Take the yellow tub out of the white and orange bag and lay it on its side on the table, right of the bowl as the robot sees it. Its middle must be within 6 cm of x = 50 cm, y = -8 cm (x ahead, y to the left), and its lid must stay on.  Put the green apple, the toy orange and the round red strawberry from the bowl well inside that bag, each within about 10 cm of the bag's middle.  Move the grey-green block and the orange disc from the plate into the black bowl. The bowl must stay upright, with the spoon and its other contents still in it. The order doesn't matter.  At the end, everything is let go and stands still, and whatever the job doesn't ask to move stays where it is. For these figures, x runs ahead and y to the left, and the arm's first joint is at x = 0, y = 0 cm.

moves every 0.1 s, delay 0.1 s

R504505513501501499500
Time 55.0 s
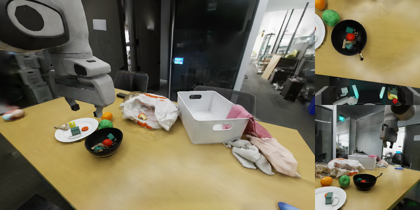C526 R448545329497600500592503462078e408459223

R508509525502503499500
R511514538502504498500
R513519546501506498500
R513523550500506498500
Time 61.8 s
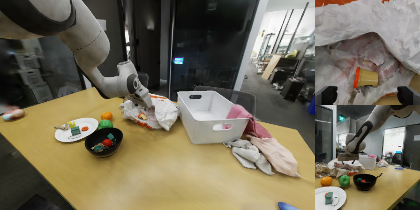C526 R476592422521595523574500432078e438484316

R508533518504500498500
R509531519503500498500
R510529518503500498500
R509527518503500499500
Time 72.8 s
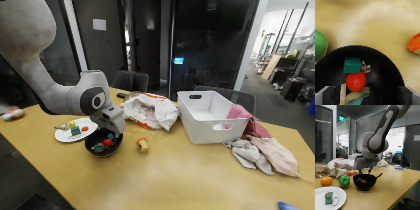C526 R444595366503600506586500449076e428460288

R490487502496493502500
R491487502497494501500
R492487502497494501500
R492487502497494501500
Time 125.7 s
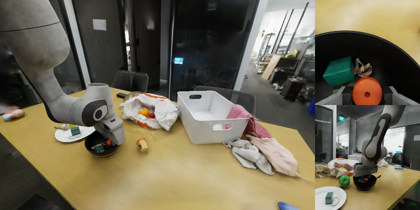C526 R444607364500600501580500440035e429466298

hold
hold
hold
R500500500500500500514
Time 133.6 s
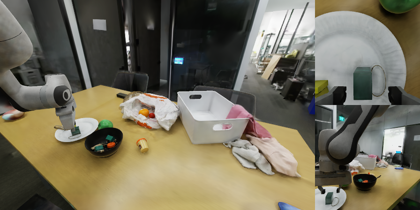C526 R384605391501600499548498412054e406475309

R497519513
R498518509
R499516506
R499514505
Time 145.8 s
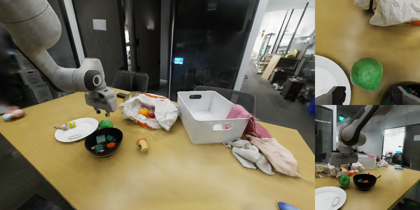C526 R425589398500600501590501455066e423468303

R500529507
R500529507
R500525507
R500518506
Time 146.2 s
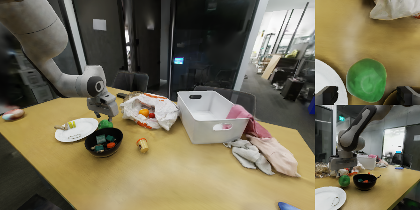C526 R425597398500600499589500455076e423472308

R500514505
R500511504
R500509503
R500509503
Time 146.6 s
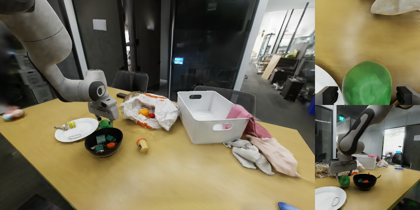C526 R425601399499600499589500455076e423475311

R501507503
R500505501
R500504498
R500502497
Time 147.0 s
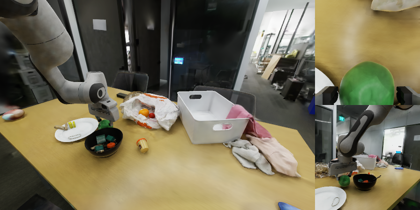C526 R425604399499600499589500455076e423476312

R500501497
R500501497
R500501497
R500501497
R500500496
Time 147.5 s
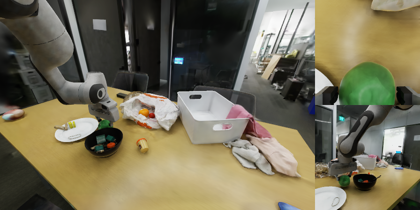C526 R425604399499600500589500455076e423476312

R501499497
R501498497
R501497498
R501497499
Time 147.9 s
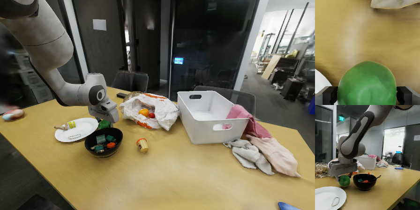C526 R425605398499600501589501455076e423476312

R501496499
R501496499
R501496499
R500497498
R499498498
R499499498
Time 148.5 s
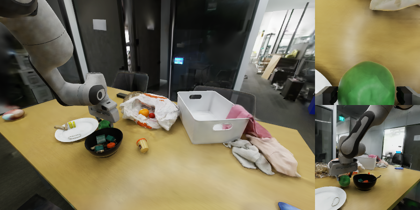C526 R426604398500600501589501455076e423476311

hold
hold
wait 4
R500500501499500500495
R500500501499500500495
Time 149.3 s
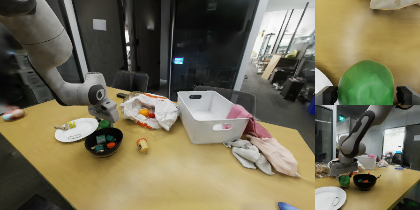C526 R425604398500600501589501455075e423475311

R500500501499500500491
R500500501499500500491
R500500501500500500495
R500500502500500500491
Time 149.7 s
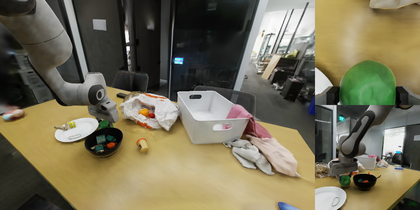C526 R425604398500600501589500455068e423475311

R500500502500500500495
R500500502500500500495
R500487502501501500495
R500474502502502499506
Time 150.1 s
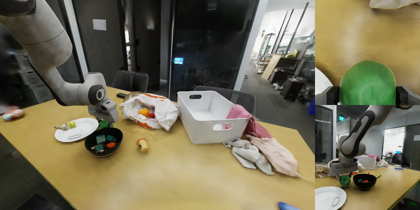C526 R425604398500600501589500455068e423475310

R507455504506507498500
R513440504510512497500
R528441506514516495500
R541448505515517495500
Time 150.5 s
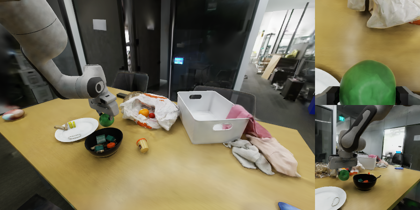C526 R428592402502600507585502448068e422471306

R548469505514515495500
R549487507513513495500
R548500509511511495500
R531506507508507497500
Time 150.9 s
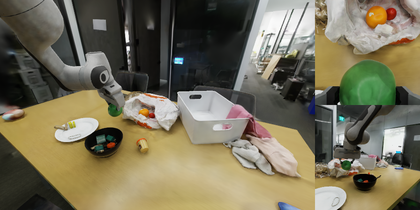C526 R442580405509598519576506435068e423466300

R531509510507506497500
R534512513508506497500
R542513517509508496500
R535513515507506497500
